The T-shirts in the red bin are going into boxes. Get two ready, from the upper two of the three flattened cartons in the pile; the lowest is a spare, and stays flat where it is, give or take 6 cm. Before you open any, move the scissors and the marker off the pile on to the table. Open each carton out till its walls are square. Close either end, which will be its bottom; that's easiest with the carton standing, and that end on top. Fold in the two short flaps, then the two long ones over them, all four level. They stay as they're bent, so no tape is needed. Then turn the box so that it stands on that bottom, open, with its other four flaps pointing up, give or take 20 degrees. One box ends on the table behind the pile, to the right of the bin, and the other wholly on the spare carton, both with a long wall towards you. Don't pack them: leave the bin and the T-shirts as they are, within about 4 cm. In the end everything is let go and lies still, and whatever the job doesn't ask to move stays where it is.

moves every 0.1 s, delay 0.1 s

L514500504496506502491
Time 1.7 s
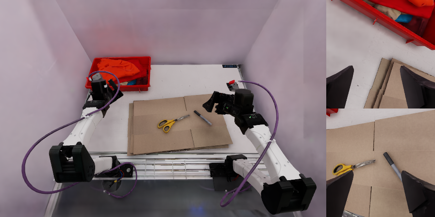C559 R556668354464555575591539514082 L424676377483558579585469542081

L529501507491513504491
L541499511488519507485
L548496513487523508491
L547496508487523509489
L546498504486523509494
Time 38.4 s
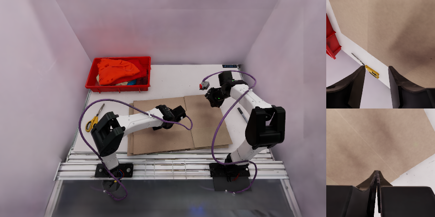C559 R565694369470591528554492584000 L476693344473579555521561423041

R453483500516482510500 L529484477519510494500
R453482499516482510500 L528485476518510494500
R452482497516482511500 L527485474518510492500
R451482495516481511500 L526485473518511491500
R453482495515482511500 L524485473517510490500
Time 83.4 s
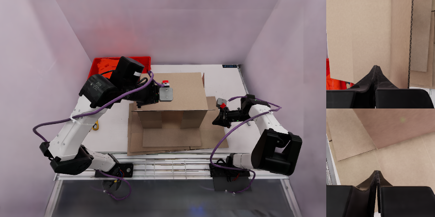C559 R561688338421558519530511595000 L488632336566569529502537407000

R495494500474509507500 L507509469510503494500
R494494499475509507500 L508498466512502494500
R493495500474509506500 L505506470511499495500
R492495500474509506500 L502517476510496496500
R492495499475509505500 L502524482509494498500
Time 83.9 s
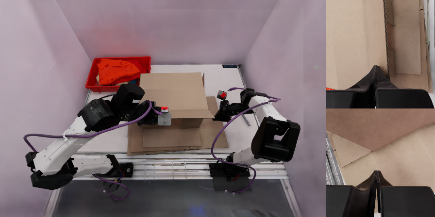C559 R562686344420559515540532586000 L489641322570565530496546411000

R492495500474509505500 L501529488510494498500
R493495500473509504500 L502529495512493497500
R493495500474508504500 L502529500511493496500
R493495500474509504500 L503529507512494496500
R492495499473509504500 L504528514512494495500
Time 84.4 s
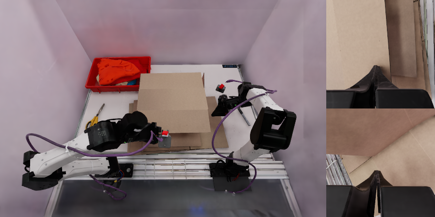C559 R562686350421560511547549573000 L488658315569563536494554416000

R492494499474509504500 L504526517512495495500
R492495500473509505500 L505524523514497495500
R493495499473509505500 L506518529515498495500
R493494499474508504500 L506515532515498495500
R493494499475508504500 L506508533514499495500
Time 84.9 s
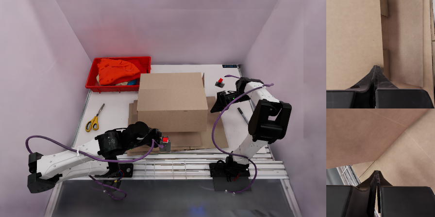C559 R561685356421560506553564556000 L487673322568558546498563423000

R492493497476507504500 L507501529513500495500
R493494495477507504500 L508497525511501496500
R493495494479506504500 L509497521510502497500
R493495492482505504500 L508497515508502498500
R493494493482504503500 L506498513506502498500
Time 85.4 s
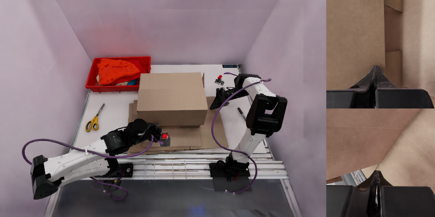C559 R561684359420560503556572542000 L488675330568552551500571429000

R493494494482504503500 L505497511505501498500
R493494495482504503500 L504497512504501499500
R494495495481505504500 L504498512503500499500
R494495494481505504500 L504499512503501499500
R494495493483504504500 L503499509
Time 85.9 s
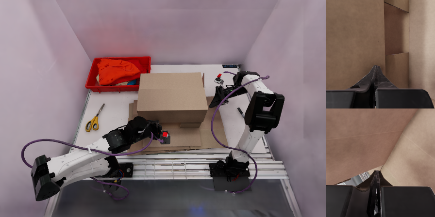C559 R560684362420560500557576530000 L488676335569549553500573432000

R494495490486503504500 L503499506
R494495488488501503500 L503498503
R494495488490501503500 L503498502
R494495489491500503500 L503499502
R495496489492500503500 L502500502
